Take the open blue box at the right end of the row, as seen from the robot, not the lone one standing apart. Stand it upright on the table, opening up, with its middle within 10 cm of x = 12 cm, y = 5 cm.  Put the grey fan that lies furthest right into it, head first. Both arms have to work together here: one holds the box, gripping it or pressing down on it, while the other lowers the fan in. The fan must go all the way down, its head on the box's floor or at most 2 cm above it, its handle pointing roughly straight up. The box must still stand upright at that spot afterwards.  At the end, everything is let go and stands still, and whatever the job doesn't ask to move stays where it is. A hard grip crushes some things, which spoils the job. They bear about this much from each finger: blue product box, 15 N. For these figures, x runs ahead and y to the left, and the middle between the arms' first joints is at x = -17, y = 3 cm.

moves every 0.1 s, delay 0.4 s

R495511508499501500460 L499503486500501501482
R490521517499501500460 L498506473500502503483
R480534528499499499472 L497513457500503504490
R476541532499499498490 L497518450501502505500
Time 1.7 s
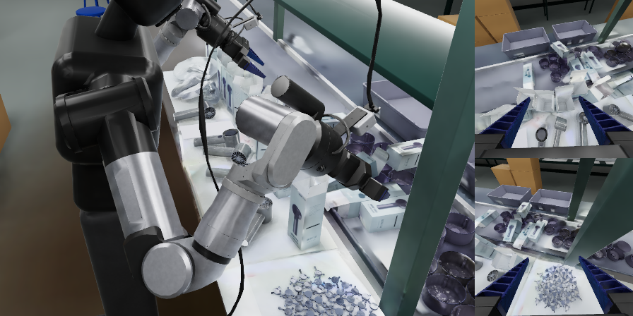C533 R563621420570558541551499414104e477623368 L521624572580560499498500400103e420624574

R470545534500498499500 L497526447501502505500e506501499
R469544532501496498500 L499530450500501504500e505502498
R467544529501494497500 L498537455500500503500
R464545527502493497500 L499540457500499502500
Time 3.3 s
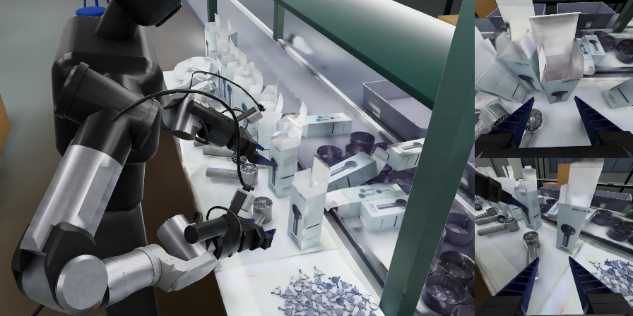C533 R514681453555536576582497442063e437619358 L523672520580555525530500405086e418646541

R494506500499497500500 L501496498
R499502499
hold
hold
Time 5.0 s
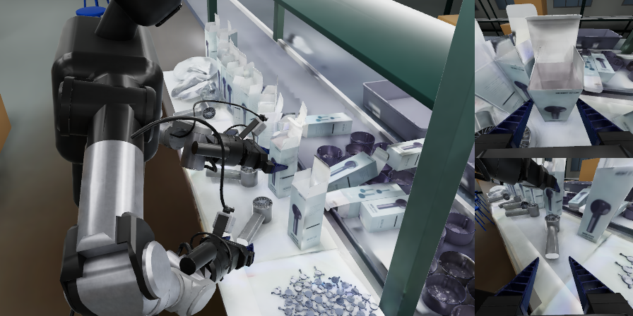C533 R501693454539536585591500459063e458614354 L532675521585537538541500409086e425647538

R506513519 L500500500500500501492
R504510515 L500500500500500501492
R502507511 L500499500500500500492e506498505
R501504505 L500500500500500500492e505498506
R500501502 L500500500500500500492
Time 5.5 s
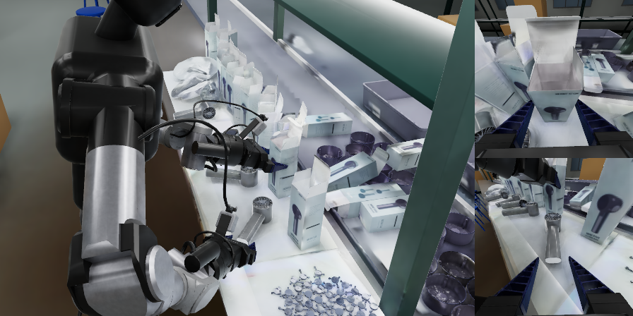C533 R503697459539536585591500459063e458619358 L532675521585537538541500409078e425647538

L500500500500500500492
L500501500500500500495
R500500501501500500460 L500500500500500500495
R500500501501500500460 L500500500500500500506
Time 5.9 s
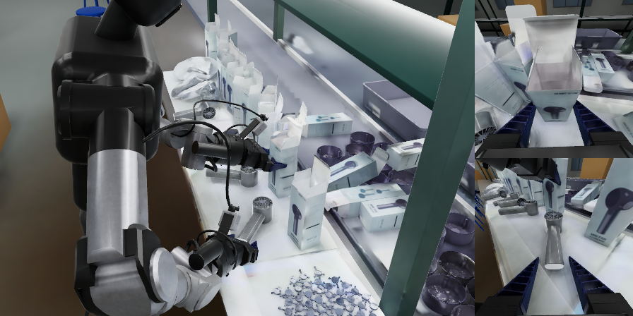C533 R504699463539536585591500459063e458622360 L532674521585537538541500409069e426646539

R500500501500500500460
R500499501500500500465
R499499501501501500465
R499499501501501500465
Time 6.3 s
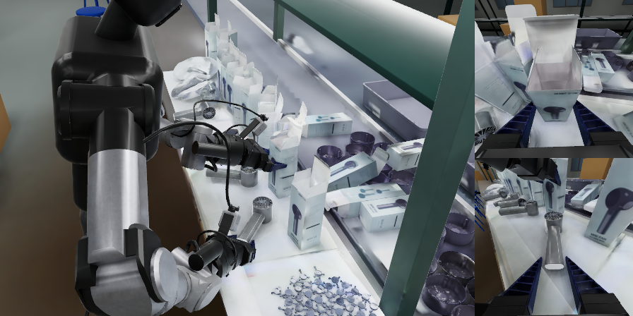C533 R504699463539535585591500459043e458622360 L532675521585537538541500409069e427646539

hold
hold
hold
hold
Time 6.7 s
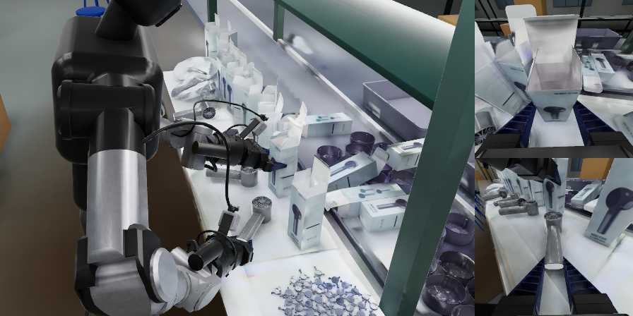C533 R504699463539535585591500458036e458623360 L532674521585537538541500409069e427646539

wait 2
R500490500496500502490 L493492496
R500480499491500504490 L486484492500502500500
R503473491488497507490 L487489485499510500500
R508470484487495508490 L491497483499516500500
R512465480486495507490 L491501482500518501500
R510463481485496507490 L490500481500518501500
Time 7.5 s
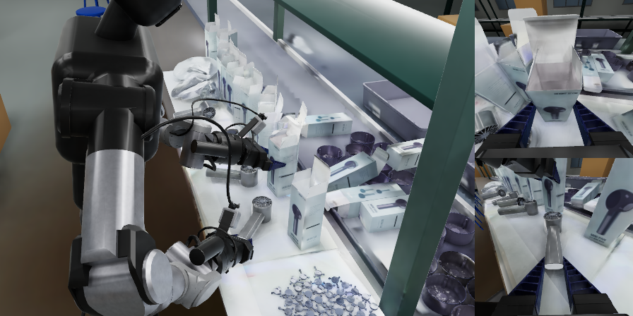C533 R504697463538540583591500458036e456621359 L531672520585537538541501409069e426646540

R509458482484496506490 L489500481500518500500
R511454484484496506490 L489500481500519500500
R511448486484497505490 L488500481500519501500
R511445486484498504490 L488498481500518500500
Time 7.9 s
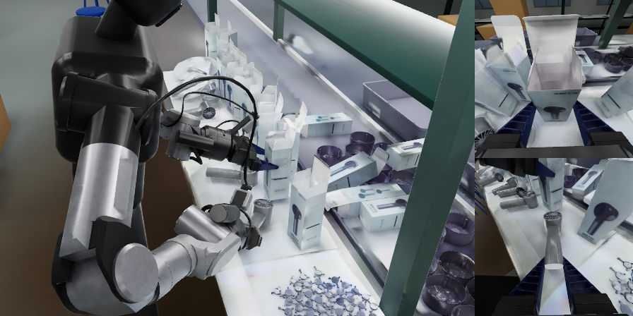C533 R506687455527561574593504463036e455613354 L527671513590538518520500402069e421643550

R510442490485500502490 L488498480500518499500
R510442491485501502490 L487500481500518500500
R508441495487502502490 L486499481500519500500
R509441496488504501490 L485498481500519499500
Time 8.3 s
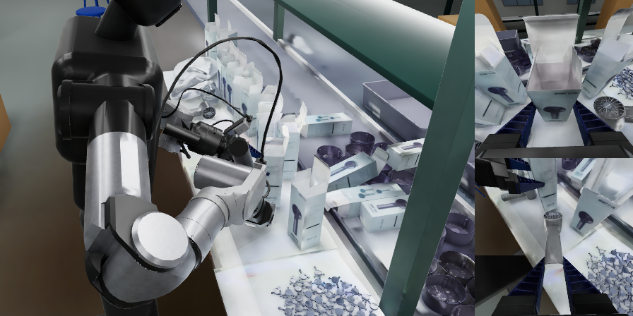C533 R508669447516580558593508464036e470600352 L522671506592539494493500400069e418635562

R508441499489505501490 L484499482500518499500
R506441503490505501490 L484500482500518500500
R503442507490507501490 L484500482500518500500
R501442509491508502490 L483500483500518499500
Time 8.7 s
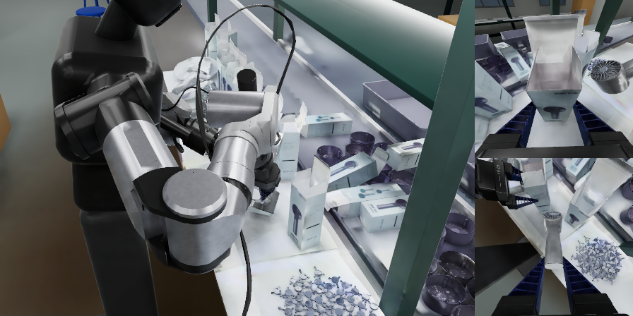C533 R509646443511591539591506460036e488588358 L516671498587539469467500406069e419627571

R498443514492509502490e523453542 L482500483500518499500
R496445517492510502490e512442539 L482500484501518500500
R490450524492511502490 L485501487500516500500
R486455530493513503490 L488502490500513499500e506494503
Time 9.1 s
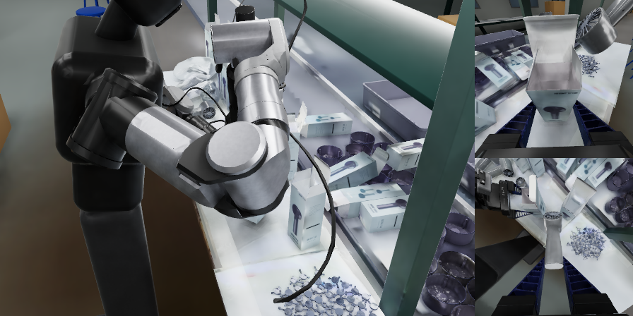C533 R509623444509597523587503450036e503577373 L509671490576538447443499418069e421619577

R480473538495513503490 L494508496500506499500
R477488544495513502490 L498512499
R474508544496509502490e497480547 L500510500
R475520541498507502490e496487539 L500506500
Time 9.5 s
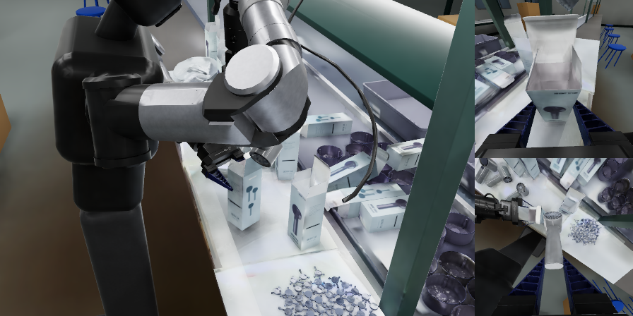C533 R505603452506599510578501437036e510558391 L502671484561537430425500434069e424614580

R485528527497505502490 L501502500
R493530519496502503490
R499523510497501503490
R500516506498501502490
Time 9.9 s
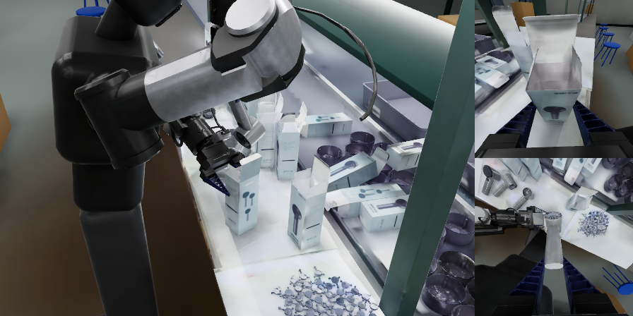C533 R495601469503600504567501426036e510548410 L501674483559537428423500436069e423616579

R502507503
R501503501
hold
Re498496499
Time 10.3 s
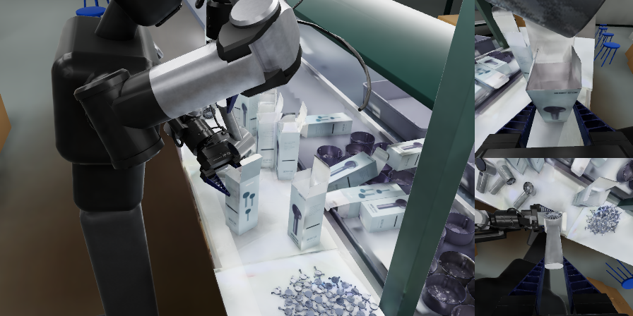C533 R492611476499600500565500424036e511550419 L501674483559537428423500436069e423616579

Re498495499
R502499499
hold
hold
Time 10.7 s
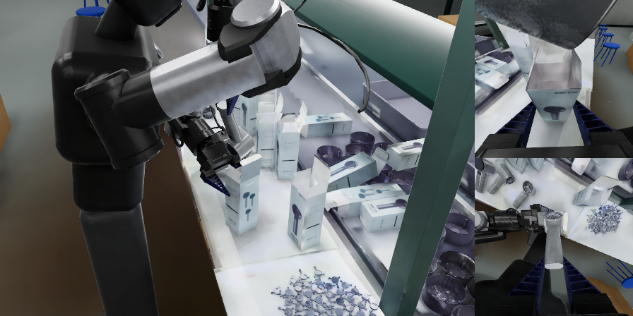C533 R491613477499600499565500424036e511551420 L501674483559537428423500436069e423616579

hold
hold
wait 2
R502507497499500501490
R504513494
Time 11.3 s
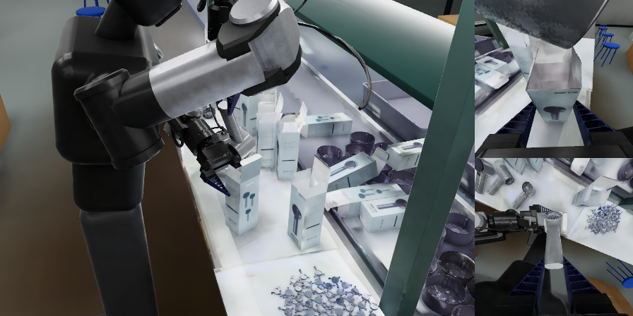C533 R492612477499600499564500424036e511550419 L501674483559537428423500436069e423616579

R507514489498501502490
R508511485
R509507486497500503490
R509505488496500505490
R506502500492501509490e499499514
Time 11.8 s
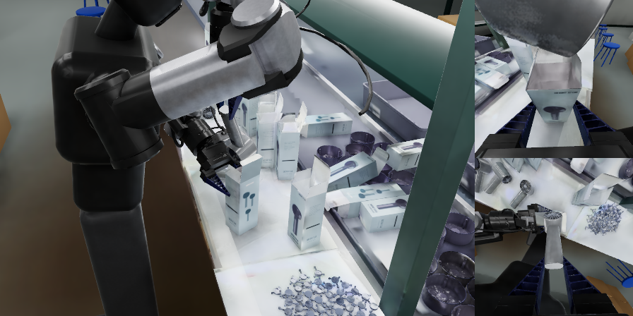C533 R493615475498600498564500424036e511551418 L501674483559537428423500436069e423616579

R503501509490501512490e497499531
R505501517490501511490
R506502516491501510490
R504502514493501508490
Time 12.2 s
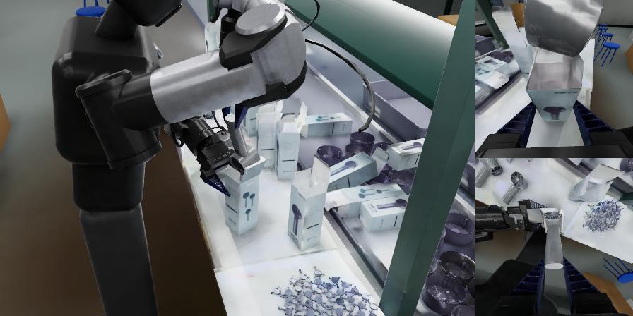C533 R496618470492599493565500424036e512554417 L501674483559537428423500436069e423616579

R505503510496502505490e493498521
R506503508497501503490e493494515
R507502506
R504502505498501501490
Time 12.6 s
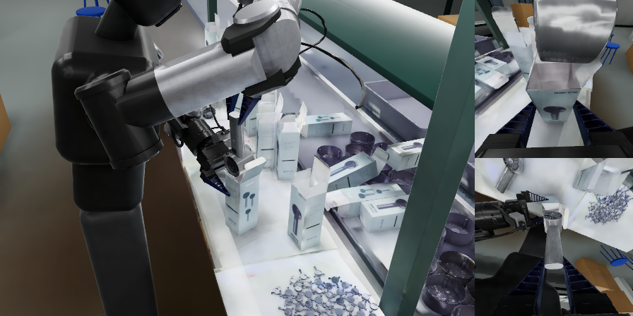C533 R498618476477595480565500424036e511555430 L501674483559537428423500437069e423616579

R503501503
R503502503
R503503503e496496505
R504504503e496495506
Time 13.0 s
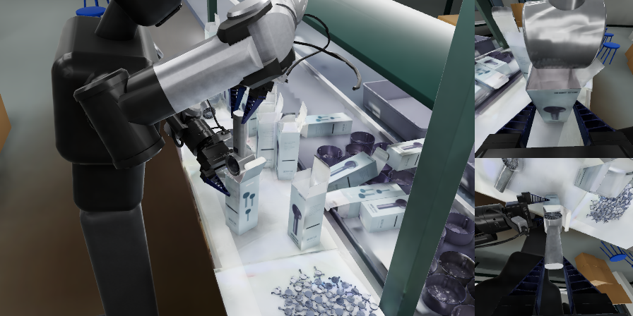C533 R500619479473593477565500424036e509555436 L501674483559537428423500437069e423616579

R504502503
R502501502
hold
hold
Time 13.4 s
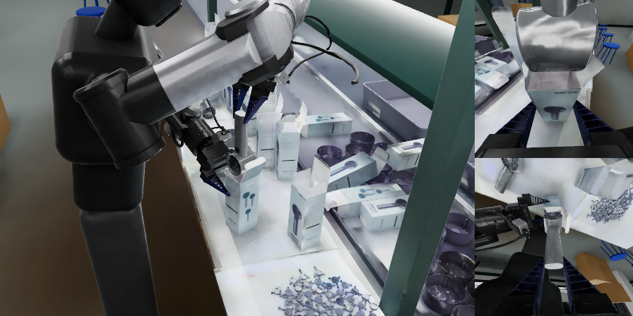C533 R501620480472593476564500424036e508555439 L501674483559537428423500437069e423616579

hold
hold
hold
hold
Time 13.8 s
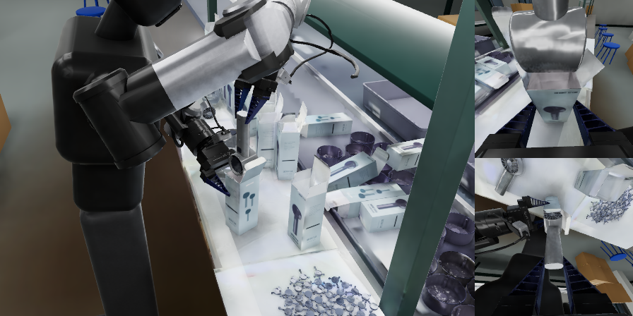C533 R502621481472593476564499423036e508555439 L501674483559537428423500437069e423616579

R497502498502499500490
R494504497503499499490
R496506497
R498508498
R500511499
R500514499
R500519499
R500521499
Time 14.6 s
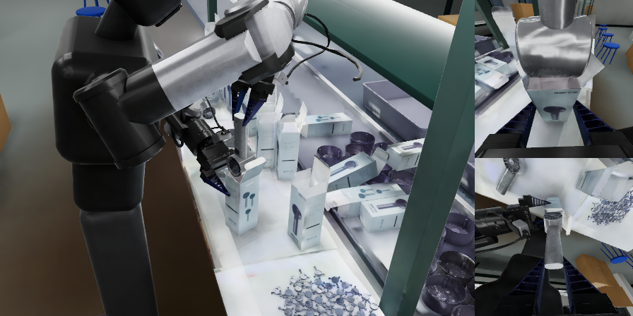C533 R500622480473594478565501424036e509554437 L501674483559537428423500437069e423616579

R500525499
R500528501499500501490
R501531501498500502490
R502533501497500503490
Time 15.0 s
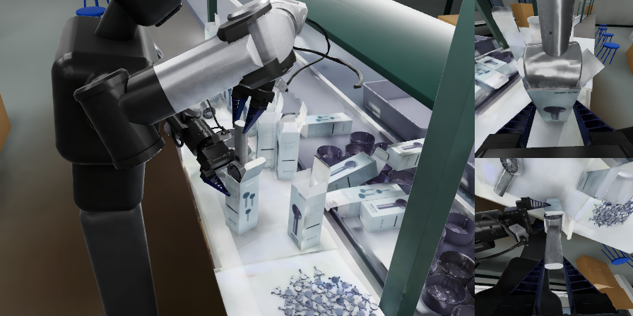C533 R500628480474594478565501424036e510557437 L501674483559537428423500437069e423616579

R503534501497501503490
R503535502498501502490
R502533501498500502490
R501531501e497516511
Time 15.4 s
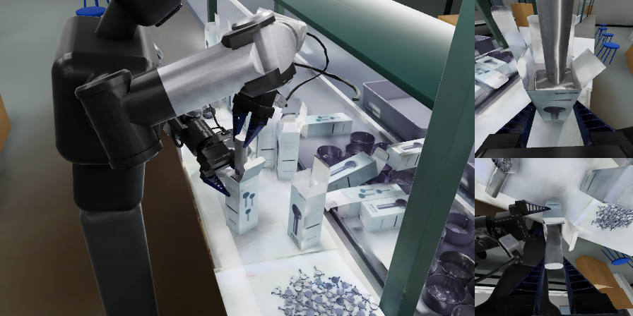C533 R501639480472593477565501424036e511563439 L501675483559537428423500436069e423616579

R501526501e497511508
R500524499499501501490
R499517499
R499514499
